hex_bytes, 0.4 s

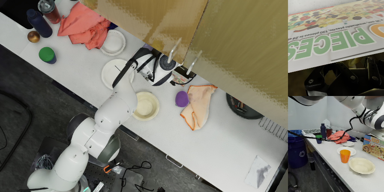R 162 1368 507, 19 88 43, -73 -17 67, 60. Camera 1460, 0 98 20, 100 0 0

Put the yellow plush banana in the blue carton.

8017FE7F97F77EF8041EE
